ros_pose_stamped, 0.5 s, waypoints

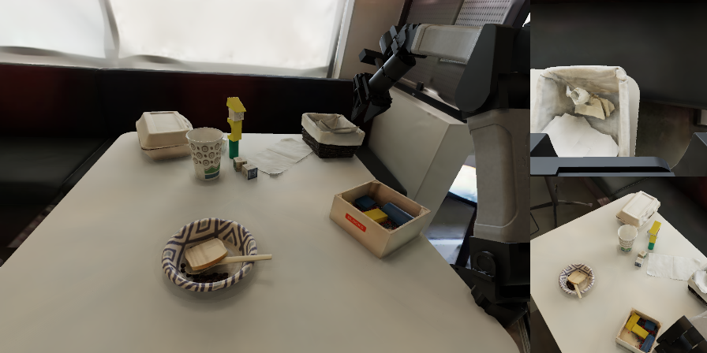R 261 -451 119, 43 -40 -81, -82 -55 -16, 44. Camera 278 364 367, 27 -80 -53, -93 -35 6
pose: {position: {x: 0.2615, y: -0.4512, z: 0.1191}, orientation: {x: 0.828, y: -0.467, z: 0.301, w: 0.071}}
gripper: {position: 0.0438}

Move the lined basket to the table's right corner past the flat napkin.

pose: {position: {x: 0.2581, y: -0.4529, z: 0.1457}, orientation: {x: 0.821, y: -0.463, z: 0.325, w: 0.086}}
gripper: {position: 0.0439}
